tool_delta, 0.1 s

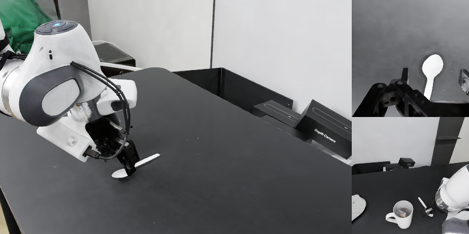R -124 484 679, 20 96 21, -75 1 66, 72. Camera 521, 0 47 88, 100 0 0

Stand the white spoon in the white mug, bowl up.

R495503519499498501501
